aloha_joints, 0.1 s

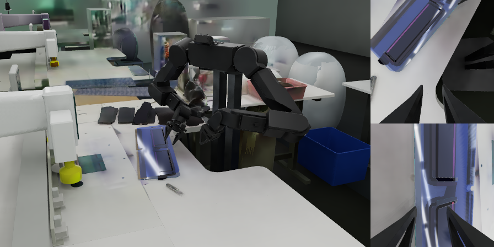R joints 15 43 66 -123 28 -26 70, 266 -170 36, 62 -5 -78, 64 -55 54, 47. L joints 13 -46 -41 124 42 -39 -63, 340 112 133, 9 -53 -84, -99 1 -11, 30. Torso joints 20. Base. Camera 1589 1070 794, -71 -61 -34, -65 76 0
[0.225, -0.808, -0.713, 2.172, 0.730, -0.677, -1.108, 0.30, 0.255, 0.752, 1.150, -2.141, 0.492, -0.450, 1.221, 0.47, 0.020, 0.000, 0.000, 0.000]

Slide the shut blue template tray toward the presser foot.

[0.225, -0.808, -0.713, 2.172, 0.730, -0.677, -1.108, 0.30, 0.216, 0.777, 1.131, -2.141, 0.425, -0.441, 1.192, 0.48, 0.020, 0.000, 0.000, 0.000]
